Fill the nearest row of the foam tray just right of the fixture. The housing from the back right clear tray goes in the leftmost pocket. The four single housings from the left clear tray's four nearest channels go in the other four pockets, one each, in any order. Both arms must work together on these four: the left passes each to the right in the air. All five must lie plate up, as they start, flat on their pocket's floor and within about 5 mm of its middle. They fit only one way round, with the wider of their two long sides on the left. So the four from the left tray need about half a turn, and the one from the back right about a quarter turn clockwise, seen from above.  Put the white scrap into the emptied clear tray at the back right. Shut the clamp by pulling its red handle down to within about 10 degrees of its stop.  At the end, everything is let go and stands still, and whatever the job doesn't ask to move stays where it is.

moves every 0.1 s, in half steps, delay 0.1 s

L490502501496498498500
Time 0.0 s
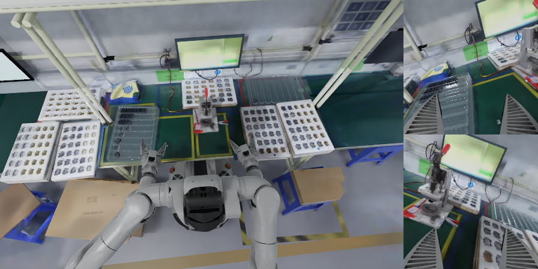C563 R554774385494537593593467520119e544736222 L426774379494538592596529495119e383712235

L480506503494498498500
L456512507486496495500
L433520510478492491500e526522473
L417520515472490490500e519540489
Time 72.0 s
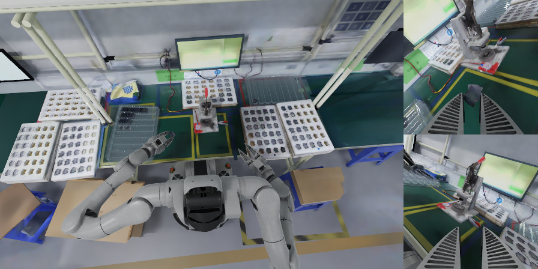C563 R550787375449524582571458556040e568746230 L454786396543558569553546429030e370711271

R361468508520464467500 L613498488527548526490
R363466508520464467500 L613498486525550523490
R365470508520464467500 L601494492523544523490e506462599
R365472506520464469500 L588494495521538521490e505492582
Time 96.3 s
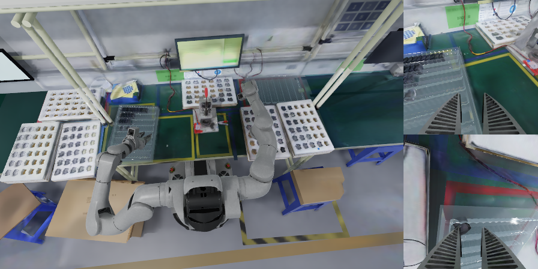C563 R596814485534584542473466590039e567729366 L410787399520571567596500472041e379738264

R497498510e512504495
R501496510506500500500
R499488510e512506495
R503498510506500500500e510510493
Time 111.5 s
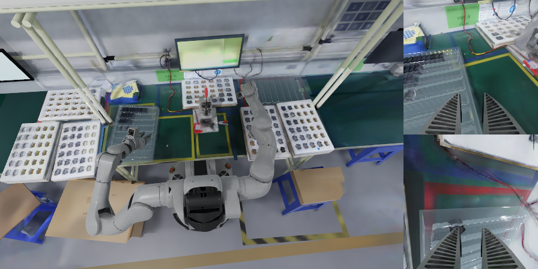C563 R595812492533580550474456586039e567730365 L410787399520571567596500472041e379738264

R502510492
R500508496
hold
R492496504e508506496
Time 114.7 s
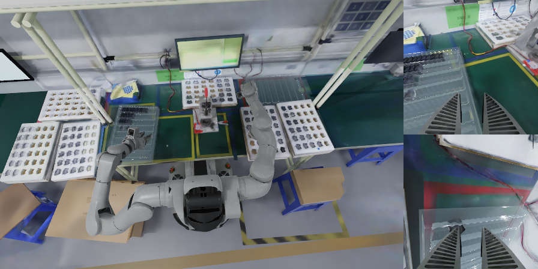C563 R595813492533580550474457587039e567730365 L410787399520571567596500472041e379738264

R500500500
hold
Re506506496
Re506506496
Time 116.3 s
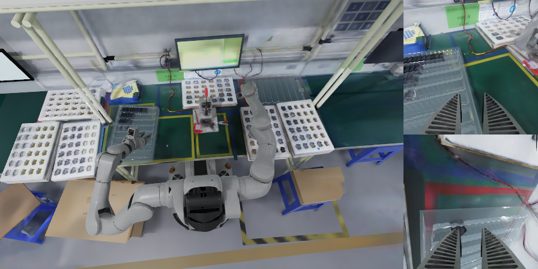C563 R595813492532580550474457586039e567730366 L410787399520571567596500472041e379738264

R504508494e508510494
R511510491e510510493
R509506490e514510493
R511510489
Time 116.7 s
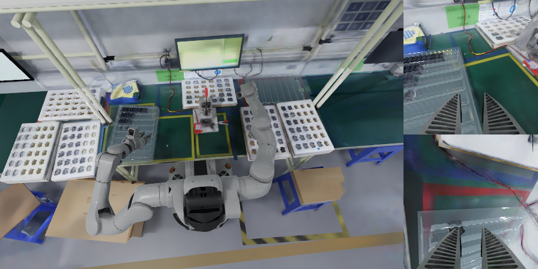C563 R594813492532580550474456586039e568730365 L410787399520571567596500472041e379738264

R513516487
R511512489498500500500
R511508489
R513506487e504502498
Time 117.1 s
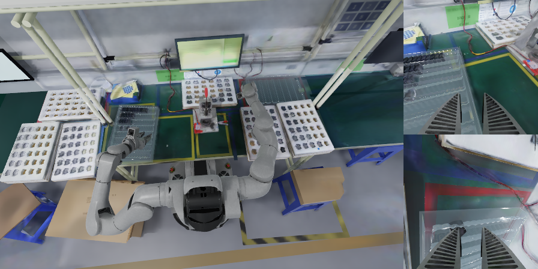C563 R595814491531580551473456586039e570731364 L410787399520571567596500472041e379738264

R513508489e496502500
R509516488e494498502
R504510492
R502504494e494496504
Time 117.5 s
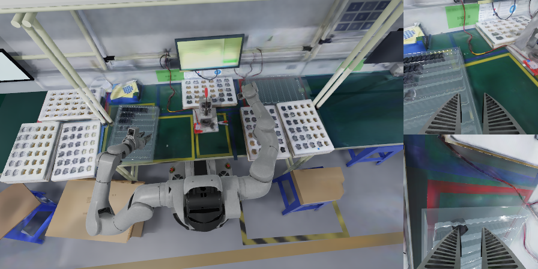C563 R596814491532580550473457586039e570731364 L410787399520571567596500472041e379738264

R500500500
R500500500500500500500
R498498498
R504500496
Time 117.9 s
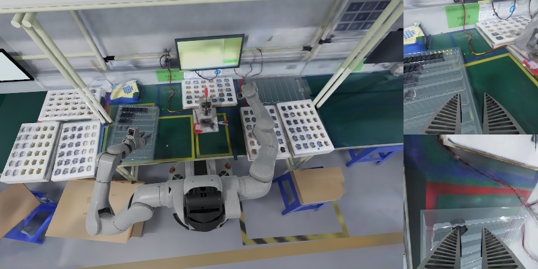C563 R595813491531580551473456586039e570731364 L410787399520571567596500472041e379738264

R510502495
R508504494
R508504494
R508504496
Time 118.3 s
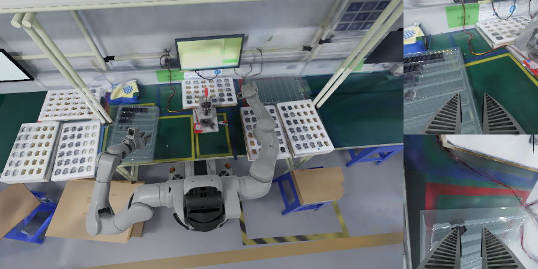C563 R596814491532580550474456586039e571731364 L410787399520571567596500472041e379738264

R506502498
hold
hold
hold
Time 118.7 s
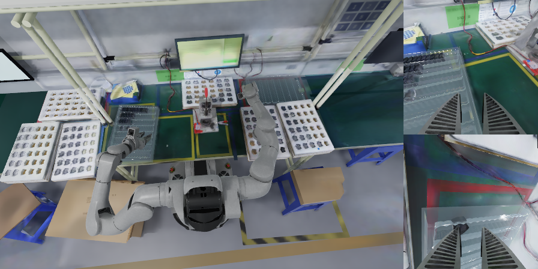C563 R596814491532580550474456586039e571731364 L410787399520571567596500472041e379738264

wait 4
R500500500
hold
R500502500
hold
hold
R500502500
hold
hold
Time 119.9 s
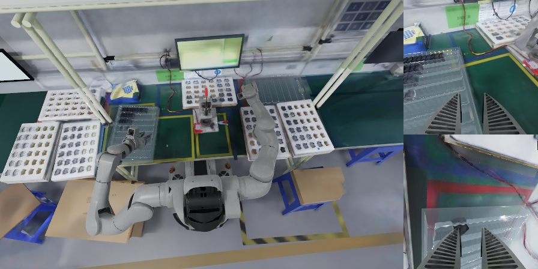C563 R596814491532580550474457586039e571732364 L410787399520571567596500472041e379738264

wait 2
R498502498
R498502496
R500502494
R504502492
R505502490
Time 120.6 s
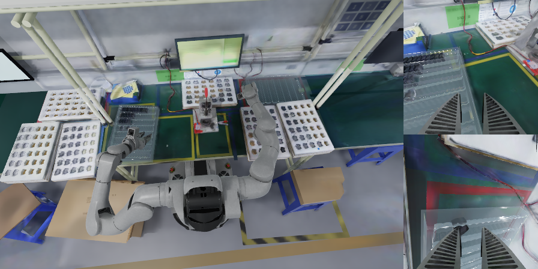C563 R595814491532580551473456586039e572732363 L410787399520571567596500472041e379738264

R505502490
R505502490
R504502492
R504502492
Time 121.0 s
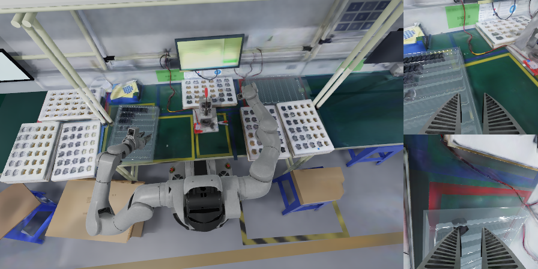C563 R595814490532580551473456586039e574732362 L410787399520571567596500472041e379738264

R505502490
R506502492
R506502494
R506502494
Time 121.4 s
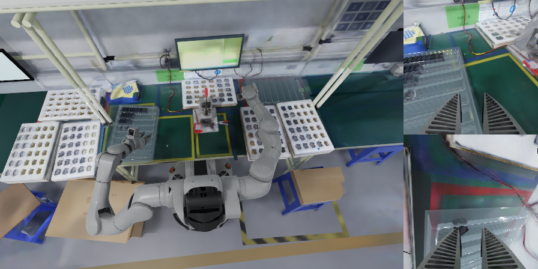C563 R595814489532580551473456586039e575732362 L410787399520571567596500472041e379738264

R504502494
R504502494
R504502496
R504502498
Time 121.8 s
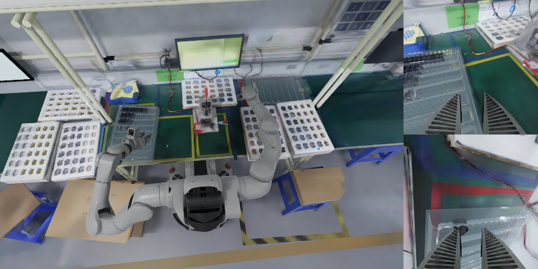C563 R595814489532580551473456586039e575732362 L410787399520571567596500472041e379738264

R502502498
hold
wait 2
R498496498
R498492498
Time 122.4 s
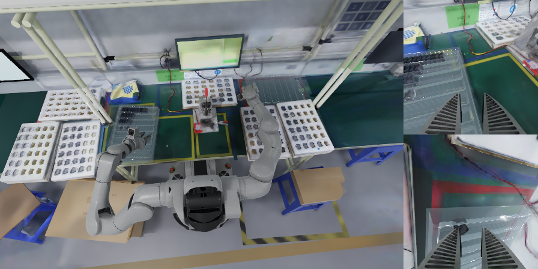C563 R596814489532580550474456586039e576732362 L410787399520571567596500472041e379738264

R500490498
R500486500
R502488502498498498491
R502490502496494494491
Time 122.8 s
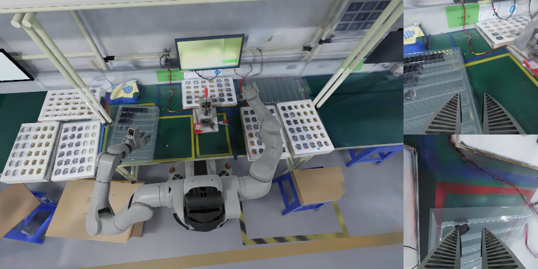C563 R596813487532581549474458587035e577732362 L410787399520571567596500472041e379738264

R498492502496492492495
R496494502496492494500
R496494502494492494500
R498492502494492492500
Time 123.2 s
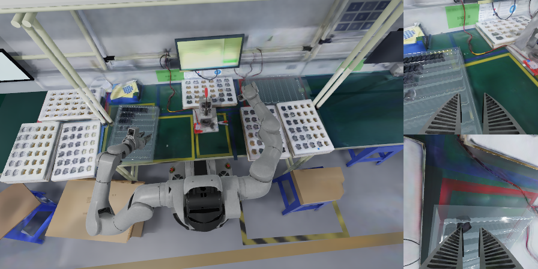C563 R597814486534581547468463587030e576731362 L410787399520571567596500472041e379738264

R496492502496492494500
R498494502496492494500
R500494500494490492500
R500492500494492492500
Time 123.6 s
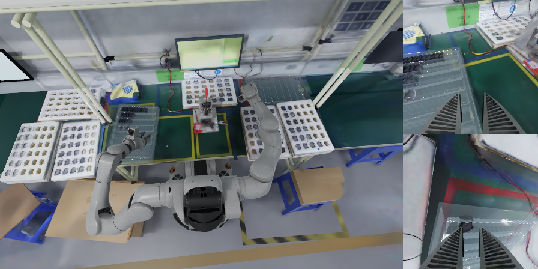C563 R597814485535582546461468586030e575730363 L410787399520571567596500472041e379738264

R498492502494492494500
R498492502496492494500
R498492502496492492500
R500494500494492492500
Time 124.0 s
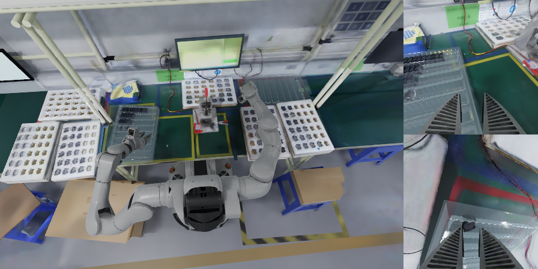C563 R598814484537582544455474586030e574729364 L410787399520571567596500472041e379738264

R498494504496494496500
R496492506
R496492508
R496492508
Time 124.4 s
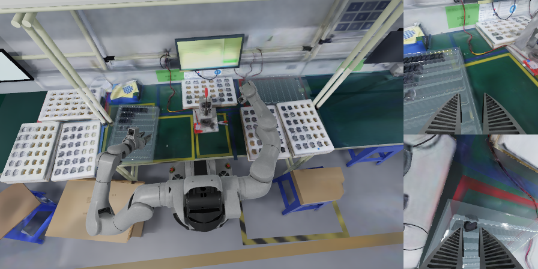C563 R598814484537582543454476585030e573729364 L410787399520571567596500472041e379738264

R498492506
R498496504
R500498504
hold
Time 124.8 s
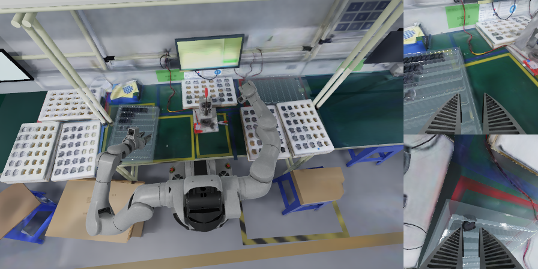C563 R597813484537582544453476585030e573729364 L410787399520571567596500472041e379738264

hold
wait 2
R498502500
hold
R500504500
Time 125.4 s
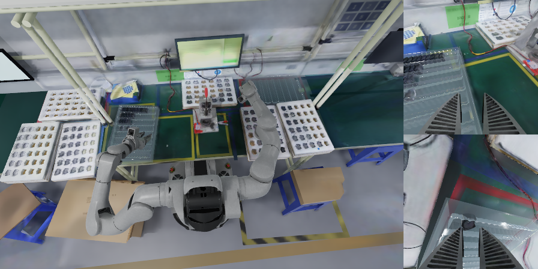C563 R597813485537582544453476585030e573729364 L410787399520571567596500472041e379738264

R500506500
R500508498
R500508498
R502510496
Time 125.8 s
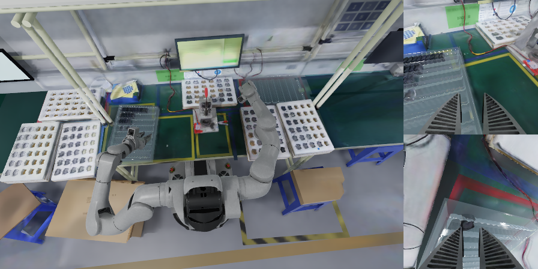C563 R597813485537582544453475585030e572729365 L410787399520571567596500472041e379738264

R500512496
R500514496
R500512496
R500512496
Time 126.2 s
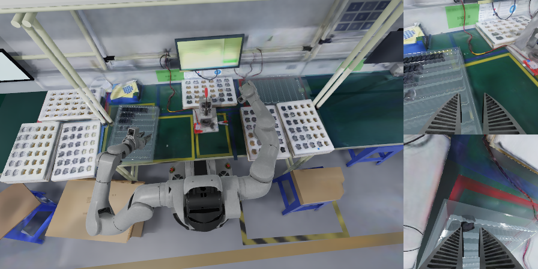C563 R597814485537582544453475585030e571729365 L410787399520571567596500472041e379738264

R500512496
R500512494
R500512494
R500514496
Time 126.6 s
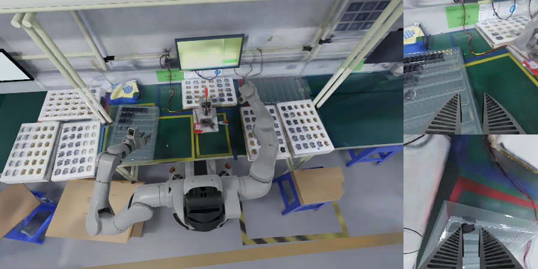C563 R597815485537582544453475585030e570730365 L410787399520571567596500472041e379738264

R500500500
R500500500
hold
hold
